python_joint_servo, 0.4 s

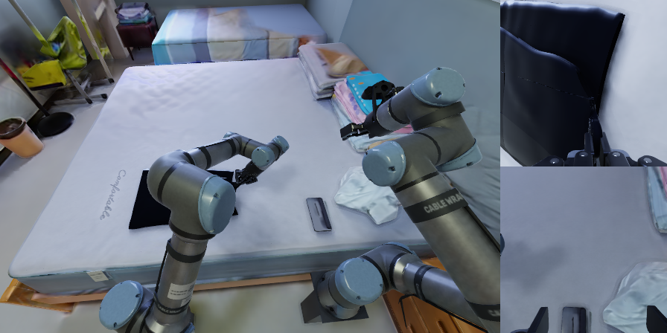R joints -73 -53 -111 -77 82 15, 375 -405 427, 50 1 -86, 1 -100 -1, 87. L joints -124 -130 -78 -91 119 -49, 488 4 52, -7 64 -76, 8 -76 -65, 9. Camera -130 -20 914, 64 -4 -76, -8 -100 -2
right.servo_j([-1.268, -0.920, -1.940, -1.340, 1.425, 0.256])
right.gripper.move(0.087)
left.servo_j([-2.170, -2.268, -1.365, -1.588, 2.082, -0.850])
left.gripper.move(0.009)

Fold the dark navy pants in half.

left.servo_j([-2.178, -2.257, -1.316, -1.647, 2.072, -0.855])
left.gripper.move(0.073)
